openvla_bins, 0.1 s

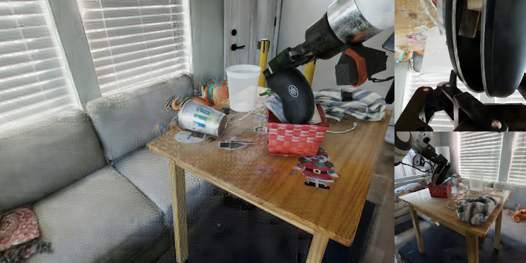R 194 -145 569, -40 26 88, -82 32 -47, 73. Camera 337, -6 -88 -48

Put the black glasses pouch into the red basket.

128 129 129 128 128 128 96
